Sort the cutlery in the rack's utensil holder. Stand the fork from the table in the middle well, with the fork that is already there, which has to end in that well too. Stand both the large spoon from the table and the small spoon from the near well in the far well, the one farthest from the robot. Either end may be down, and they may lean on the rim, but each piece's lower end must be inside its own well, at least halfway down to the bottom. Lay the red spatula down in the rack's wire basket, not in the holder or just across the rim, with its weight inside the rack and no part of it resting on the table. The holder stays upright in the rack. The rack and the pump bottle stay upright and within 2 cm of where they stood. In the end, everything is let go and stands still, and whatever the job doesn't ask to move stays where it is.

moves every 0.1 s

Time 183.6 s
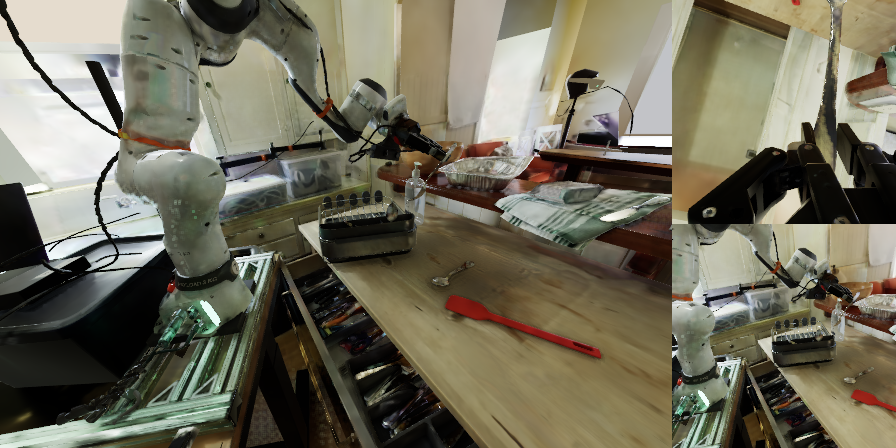C525 R567531398548543423576524561019e444450389

R442484497500514491490
R444486495500513492490
R441487493501514492490
R439489490501515492490
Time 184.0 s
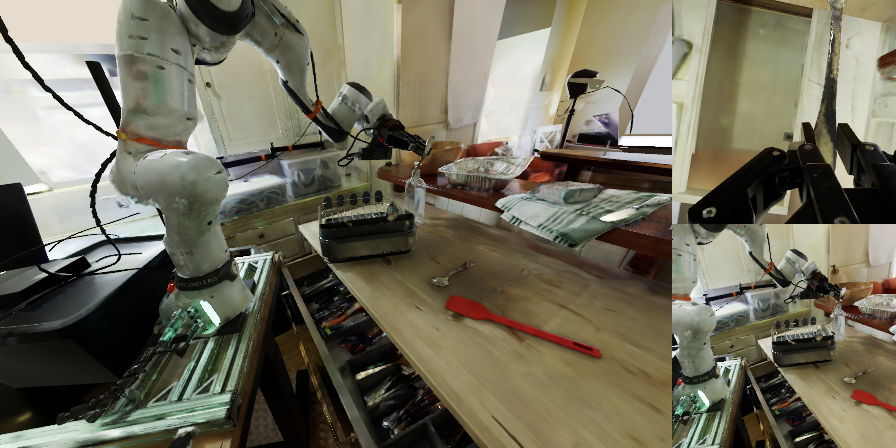C525 R555526400543534416586514550019e440450391

R440491488502515493490
R438493484502515494490
R436495481502515494490
R435496478502515494490
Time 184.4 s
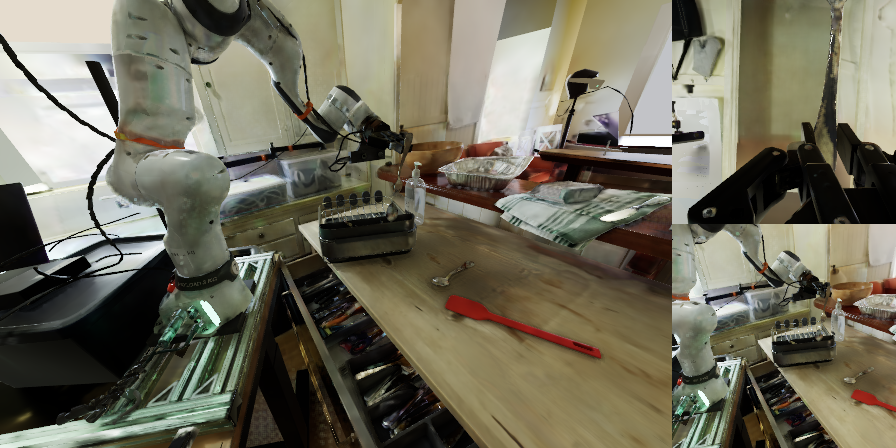C525 R541523399535527410593503537019e437449391

R440505476503514495490
R447512476503511497490
R454516476503510499490
R459516478503508500490
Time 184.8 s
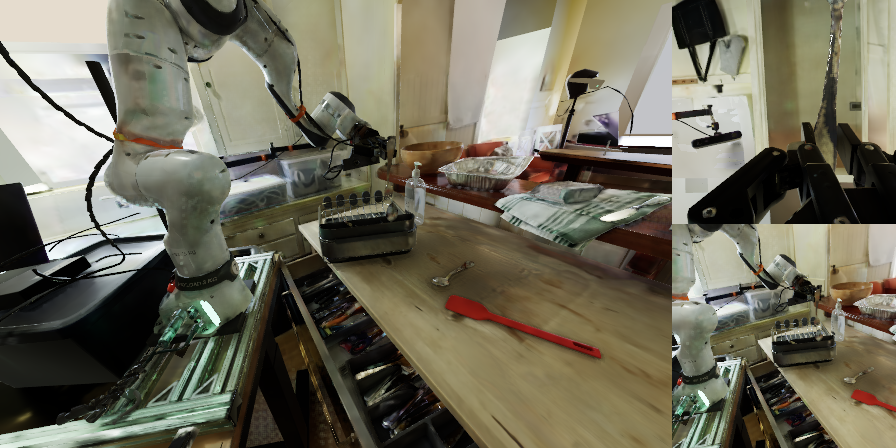C525 R531526395529524407596494528019e436448391

R465512481503507502490
R471511485503505503490
R475510487503504505490
R478511489503504505490
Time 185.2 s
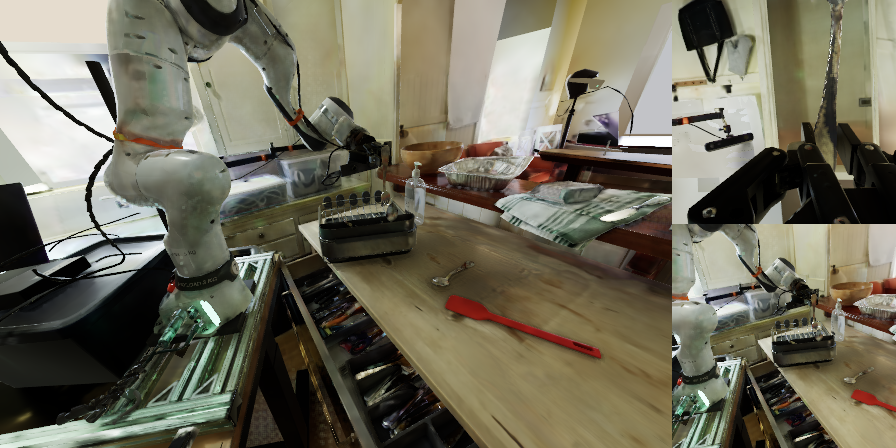C525 R528529393527523406596492526019e436448391

R479512490504503505490
R481513490504503505490
R482515491504503506490
R483515492504503506490
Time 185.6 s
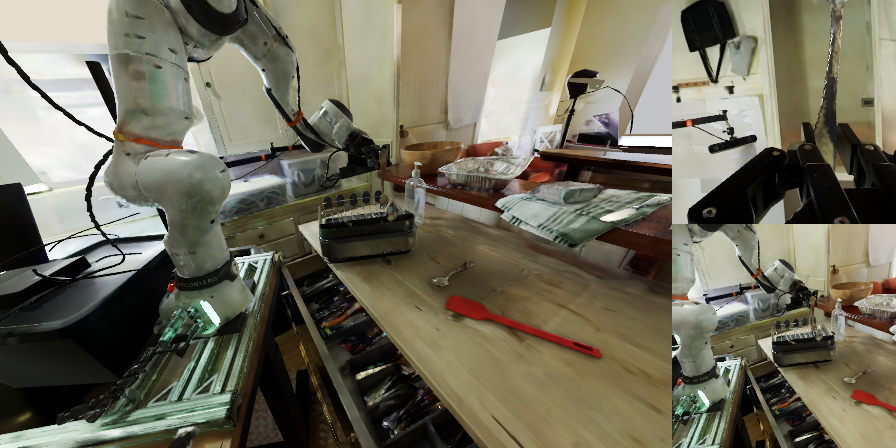C525 R527531393527523406596492525019e436448391

R484513492503503506490
R485510492503502505490
R486509493503502505490
R486508493504502505490
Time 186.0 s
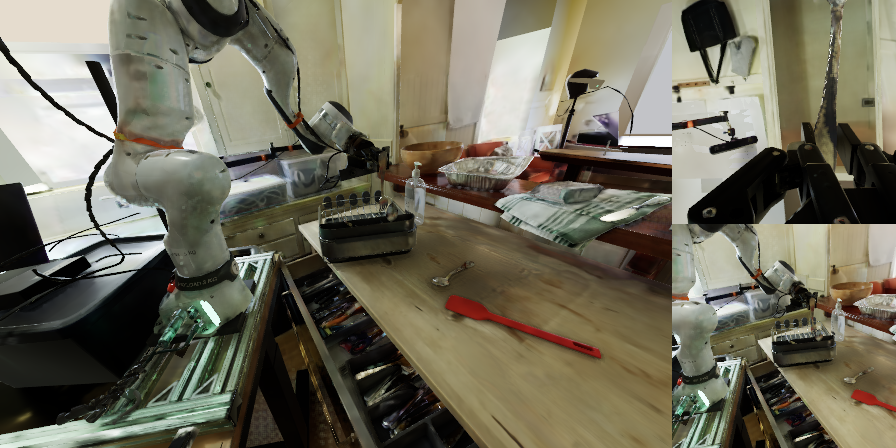C525 R526532393526523406596492525019e436449392

R486507493504502506490
R488505493503502505490
R491502494503501504490
R495499495503501503490
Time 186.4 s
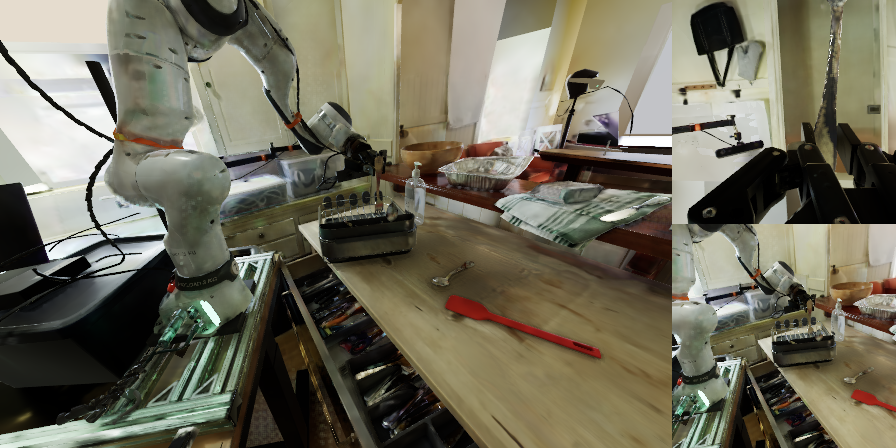C525 R523534392524525406597494523019e436448391

R497498496502500502490
R499498498
hold
hold
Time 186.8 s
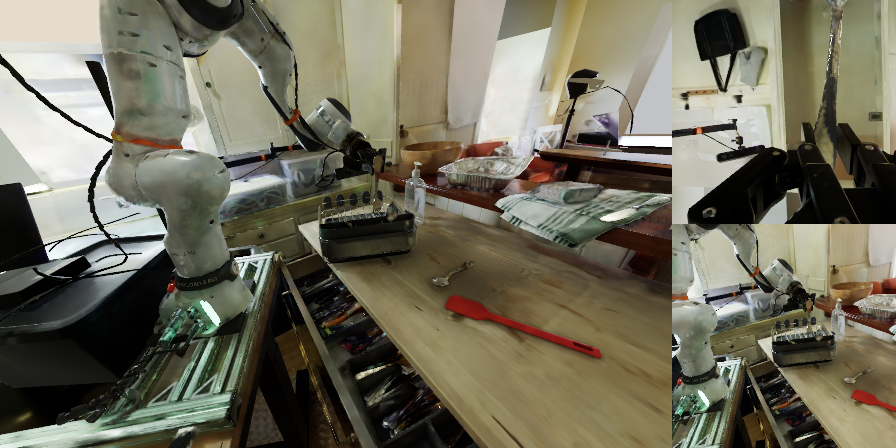C525 R523533391523527407597495523019e435447388

R501501501
R502501501
R502501501
R502500501
R502500501
R502500501
R502500501
R502512502
R502523502499500501490
R501535503
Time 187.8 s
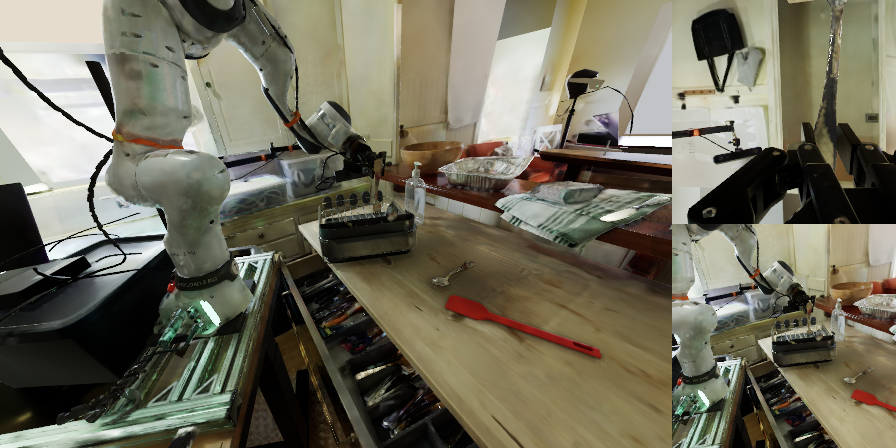C525 R523537391524527407597497524019e436448390

R500542504
R498534503
R498531503
R498526503
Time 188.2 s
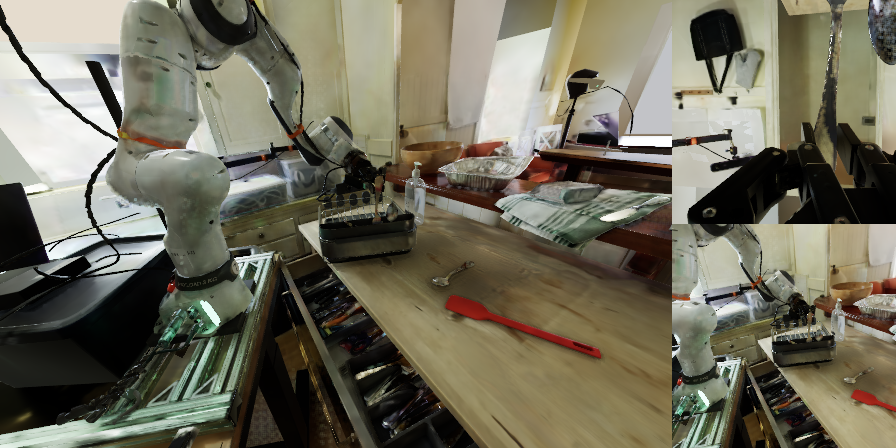C525 R523547392525526407597499525019e438452396

R499524503501502498490
R499521503501502498490
R499515502501502498490
R499512502501503498490
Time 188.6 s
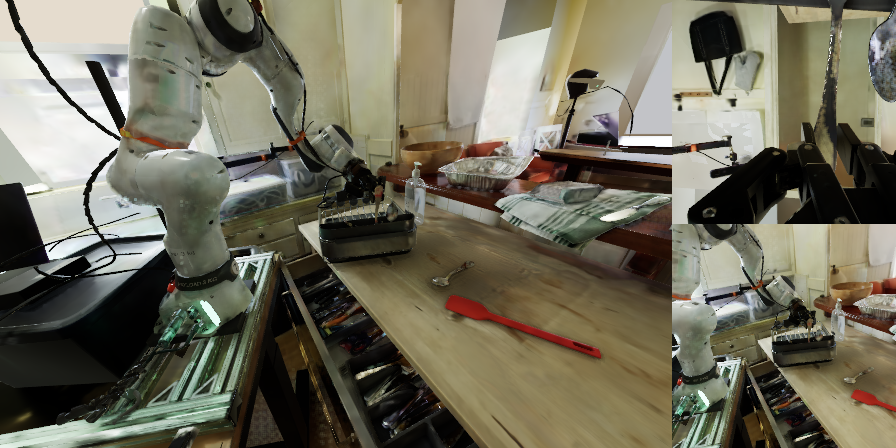C525 R523553392525526407597499526019e439454399

R499510503502503498490
R500510503502503498490
R500511503502502498490
R500511502501502498490
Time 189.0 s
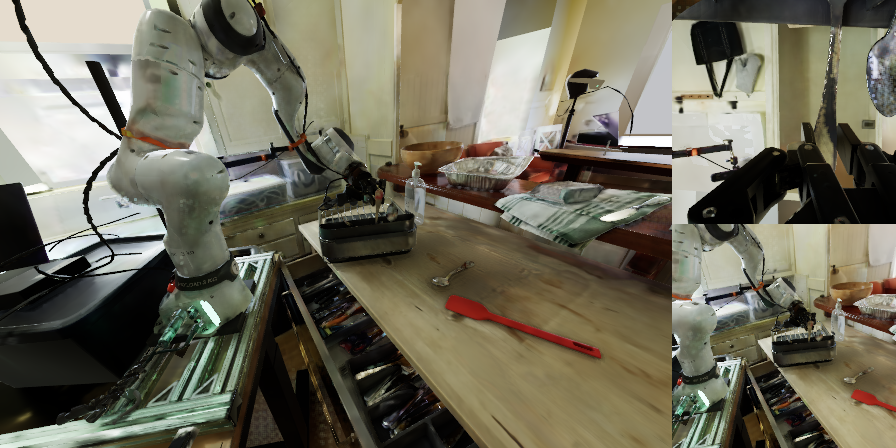C525 R523556392525526407597499525019e440455400

R499512502501502498490e499507510
R498509501501502498490e498506509
R499505501501503498490
R498501501500502497490
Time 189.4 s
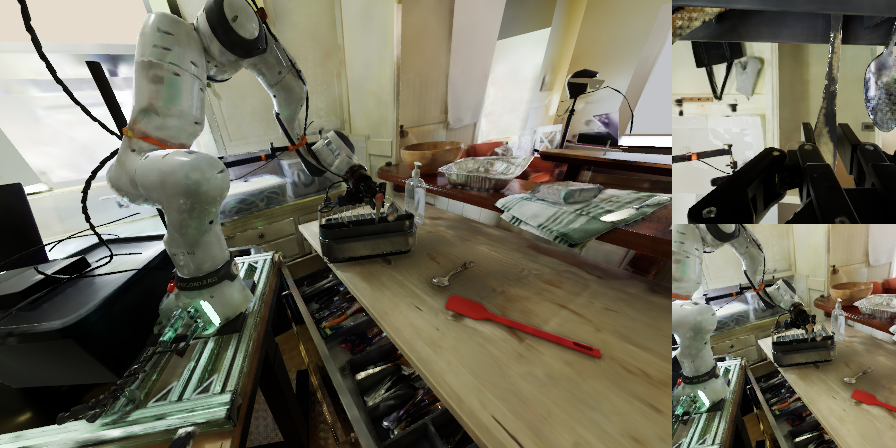C525 R523558392525527407597499525019e440456402

R498500501500502497514
R498500501500502497511
R498500501500502498511
hold
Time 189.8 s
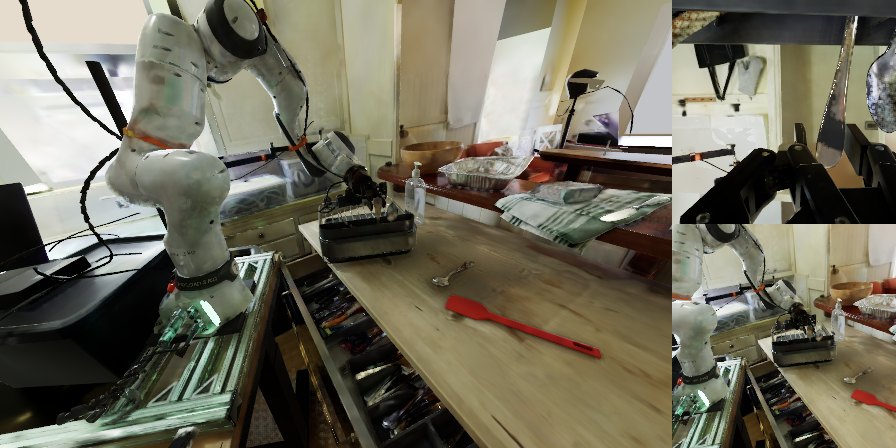C525 R523558392524527407597497524030e440457402

R500499502
hold
hold
hold
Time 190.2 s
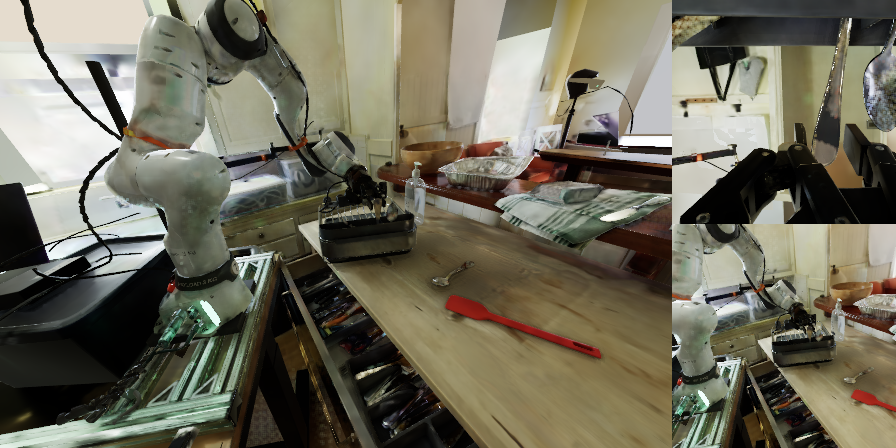C525 R523558393524527407597497523030e440457403

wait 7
R497490508
R496481517
R504472523502495505512
R513466524504490510512
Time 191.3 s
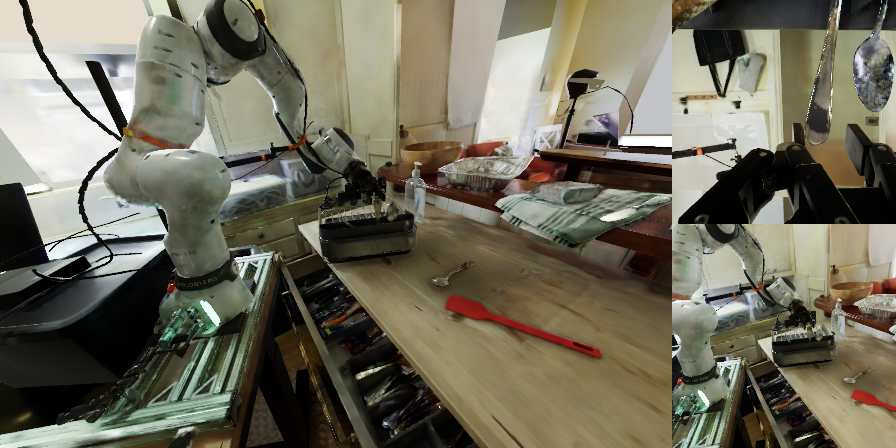C525 R523554397524527407597497525037e439457402

R525469513506485515510
R535472501507481517500
R542480492508479519500
R544486485509478520500
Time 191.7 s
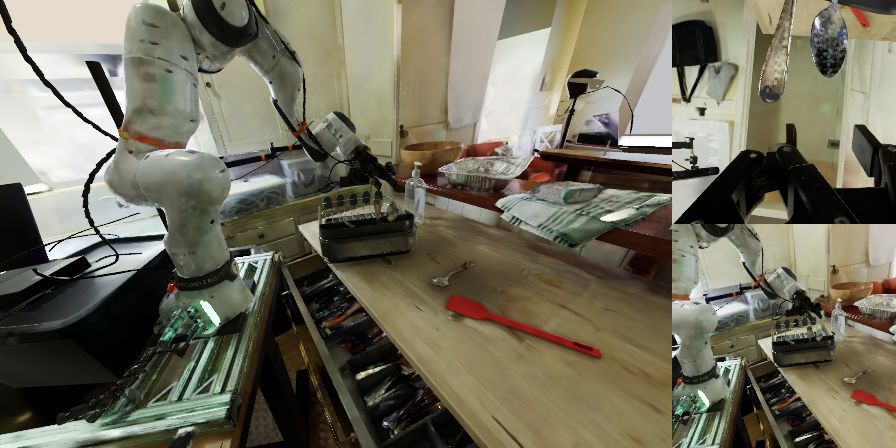C525 R533547400533536413592510539042e438452396

R543490483509477520500
R541492484509477520500
R539494486508476520500
R539495488508476519500
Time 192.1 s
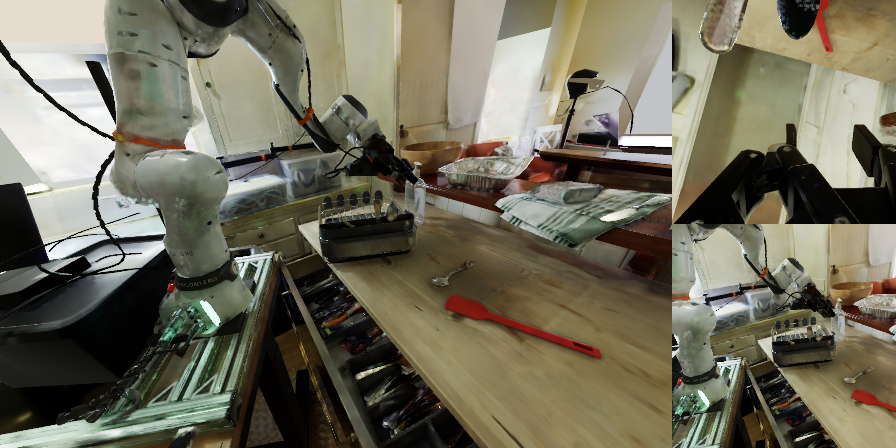C525 R547545395540550423580523556042e439447386

R539496489508476519500
R539497489508476519500
R538498489507475519500
R538500490507476518500
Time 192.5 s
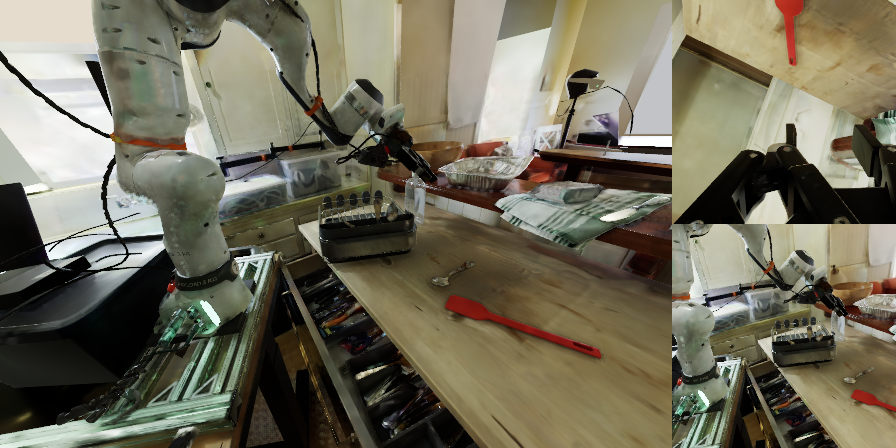C525 R560544391544563436561531573042e441445379

R535504492508476519500
R533508495508477519500
R531512497508477519500
R530516498507477518500
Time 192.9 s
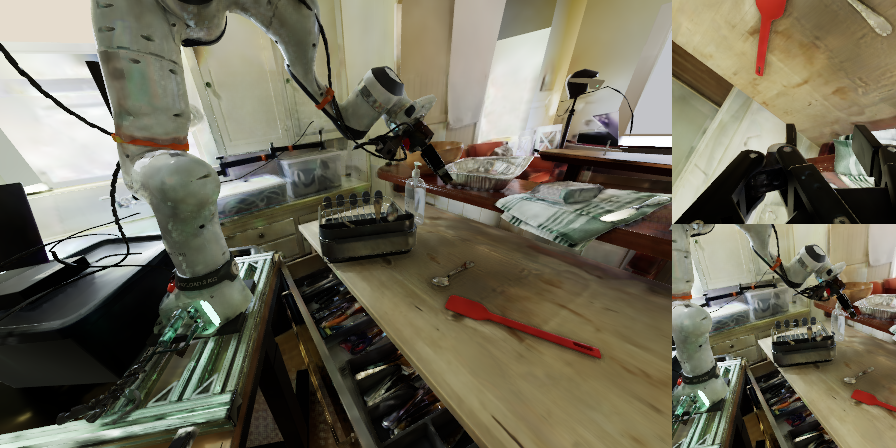C525 R569546388542577451538534586042e444445375

R528522499507477517500
R527527500506478517500
R525532501506478517500
R524535502506477517500
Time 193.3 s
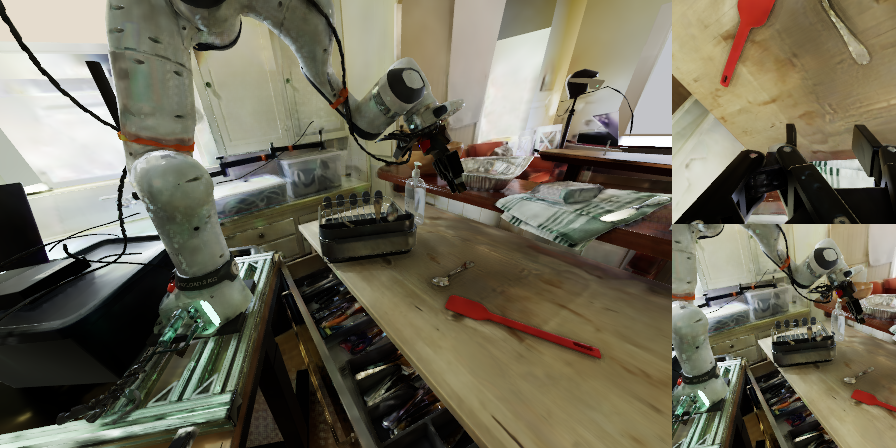C525 R575553387534587466514531594042e450448375

R522539503506477517500
R520542502506477516500
R519544503506478516500
R518545503506478516500
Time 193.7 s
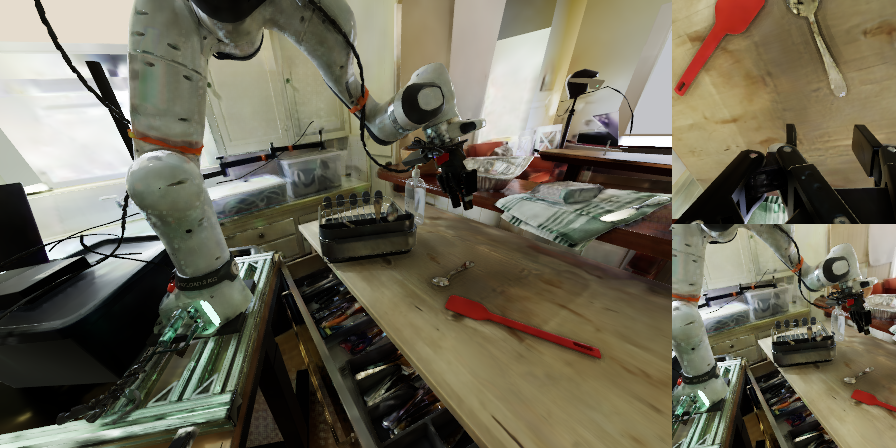C525 R579566386523595478489525596042e459453375

R518545502507478516500
R516545501507478517500
R516544501507478517500
R516543501507479517500
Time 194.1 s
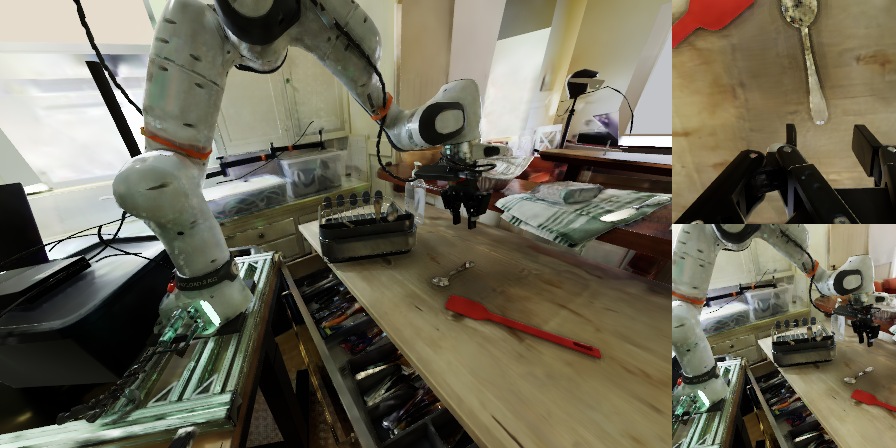C525 R581579386509599489466514593042e469461374

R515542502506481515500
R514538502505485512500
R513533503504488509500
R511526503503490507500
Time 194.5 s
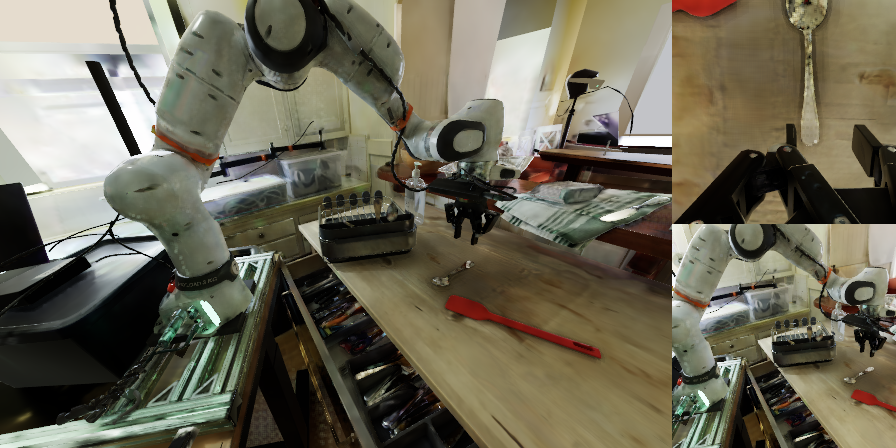C525 R583591386498600494452504588042e478471372

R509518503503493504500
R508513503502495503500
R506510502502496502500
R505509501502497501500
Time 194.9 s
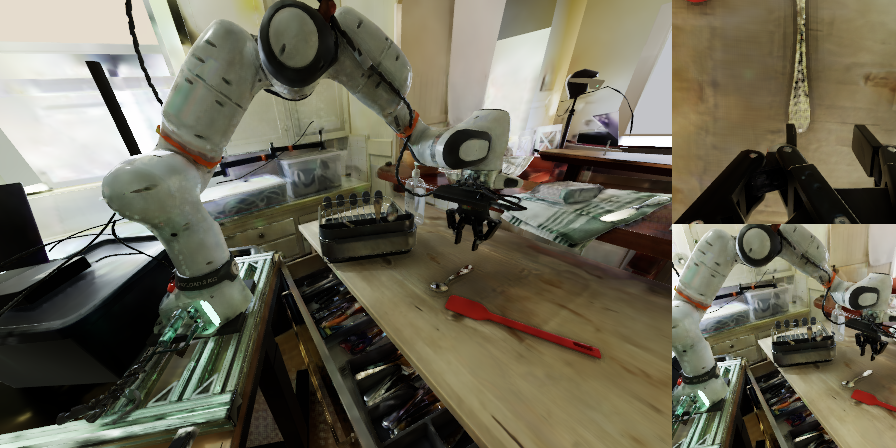C525 R584595386495600495448502585042e482475372

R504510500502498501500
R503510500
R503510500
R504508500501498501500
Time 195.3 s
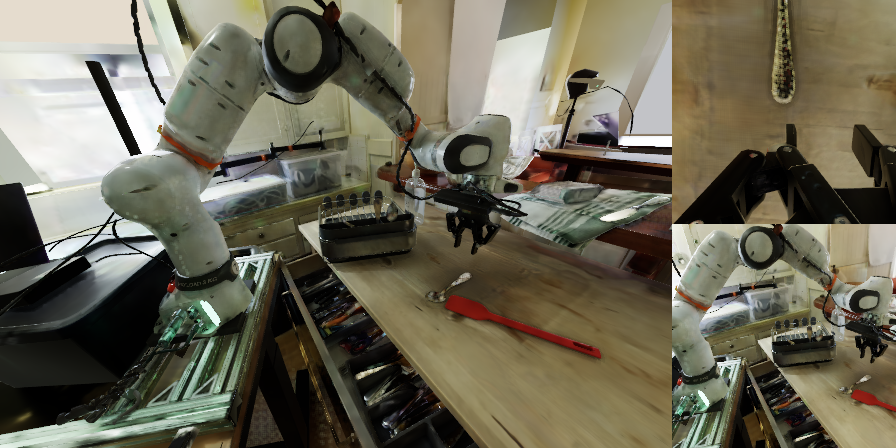C525 R584598386494600495448501585042e483477372

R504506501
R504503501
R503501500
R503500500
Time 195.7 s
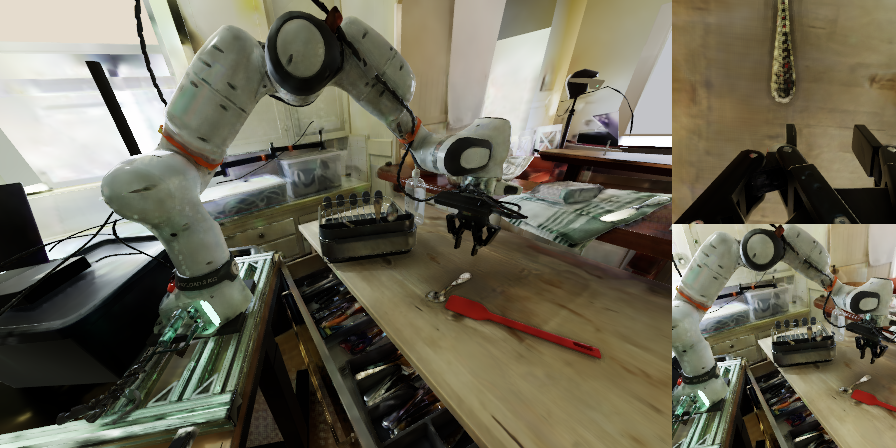C525 R585599386494600495447501585042e484478372

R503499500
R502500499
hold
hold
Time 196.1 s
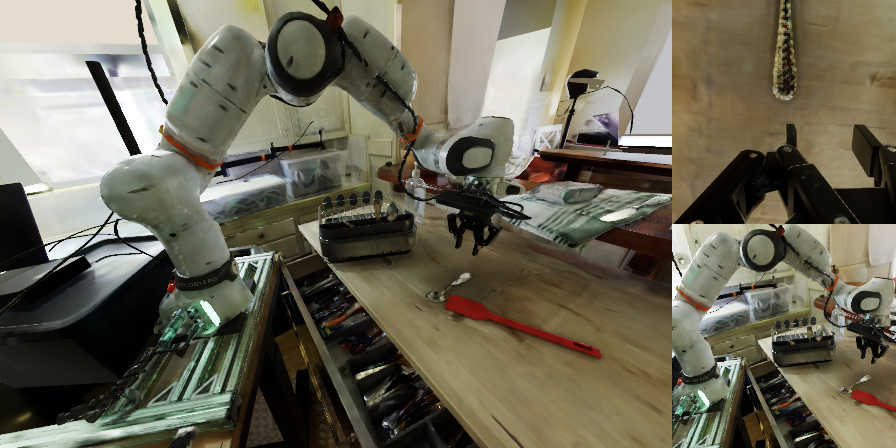C525 R585599386493600496447500585042e484479371

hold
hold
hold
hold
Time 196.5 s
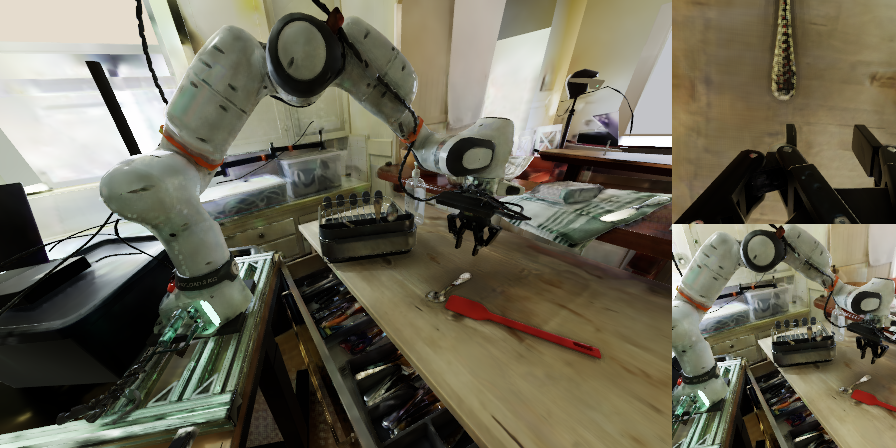C525 R585599386493600496446499584042e484479370

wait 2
R493502488
R486505478500501499500
R479508466
R474509459500502499500
R474504464
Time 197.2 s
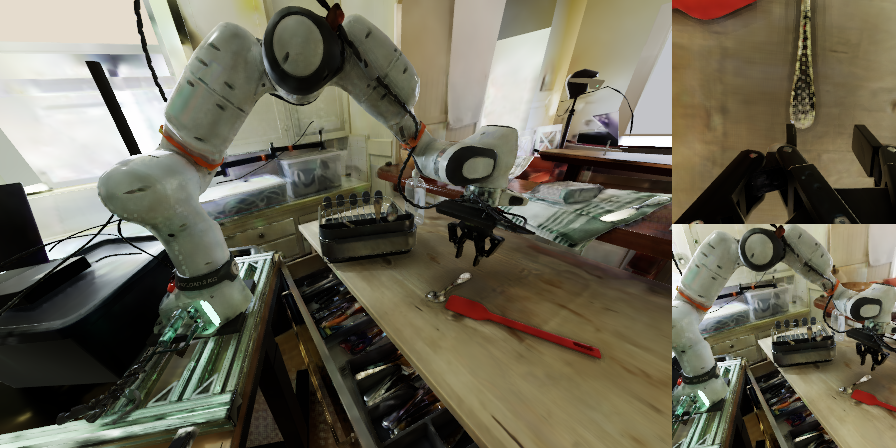C525 R582604378492600497448499585042e484478368

R477507474
R481509484
R484510491
R488511495
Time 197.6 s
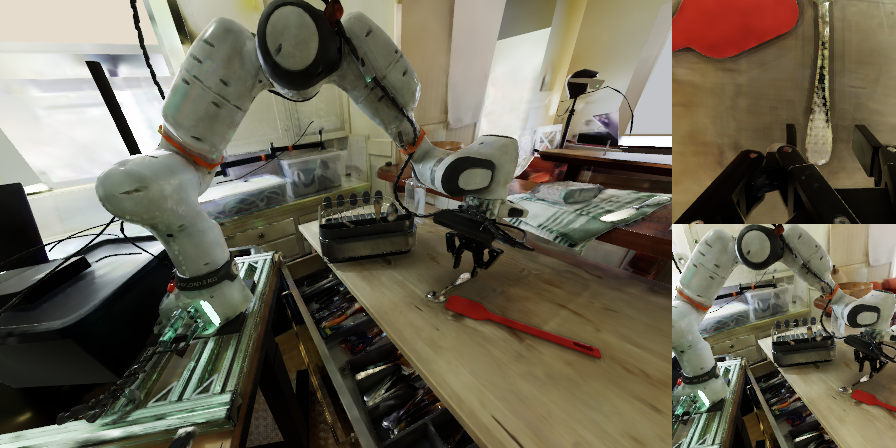C525 R578608373492600497448499586042e484477366

R492510496
R495510497
R497508497
R498509498
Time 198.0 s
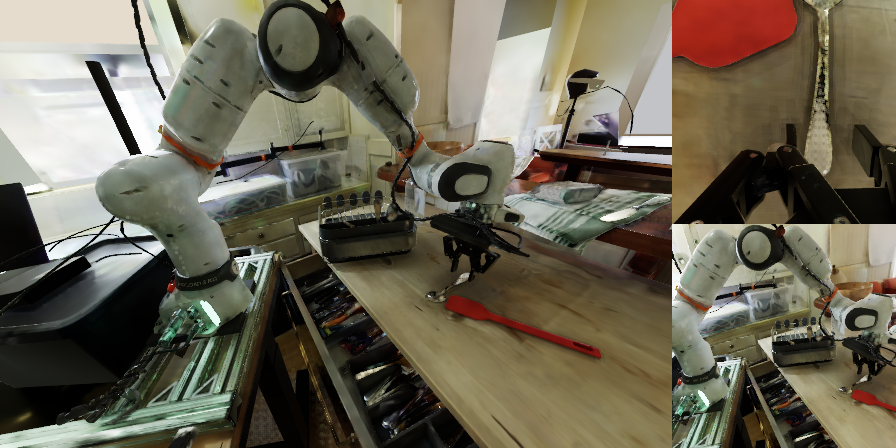C525 R577610373492600496448499586042e484477366

R498510498
R498508498
R499508498
R499507498
